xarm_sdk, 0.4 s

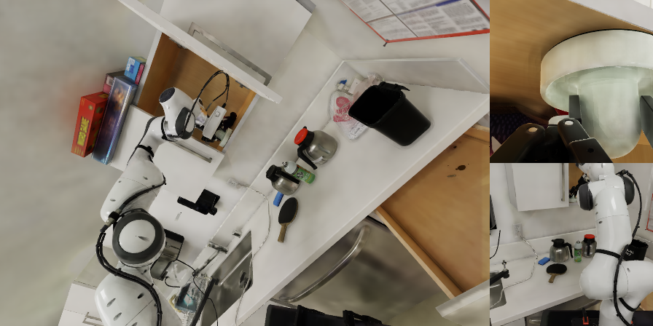R 802 142 532, 41 57 -71, -81 59 1, 46. Camera 139 -569 599, 61 75 -24, 23 -46 -86
arm.set_servo_cartesian([801.9, 142.4, 531.9, 179.6, 45.1, -126.4])
arm.set_gripper_position(444)

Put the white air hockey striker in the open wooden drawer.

arm.set_servo_cartesian([803.2, 143.0, 532.4, 179.8, 45.0, -127.3])
arm.set_gripper_position(57)
